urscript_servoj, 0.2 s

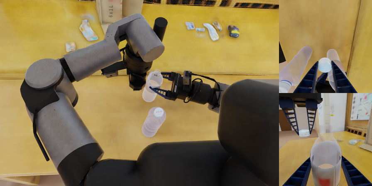R joints -50 -38 79 -55 159 54 124, 432 27 170, 28 96 0, 96 -28 0, 61. L joints -75 48 -55 -98 81 95 -66, 388 111 227, 0 -1 -100, 100 4 0, 30. Camera 0 206 958, 43 -13 -89, -6 -99 12
servoj([-0.8758, -0.6611, 1.3844, -0.9559, 2.7785, 0.9485, 2.1667]) # right
rq_move(102) # right
servoj([-1.3061, 0.8350, -0.9579, -1.7077, 1.4121, 1.6667, -1.1460]) # left
rq_move(179) # left

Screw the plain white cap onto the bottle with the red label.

servoj([-0.8978, -0.6260, 1.4208, -0.8999, 2.7580, 0.9709, 2.1611]) # right
rq_move(203) # right
servoj([-1.4045, 0.7603, -0.9576, -1.5947, 1.4398, 1.7156, -1.2081]) # left
rq_move(255) # left
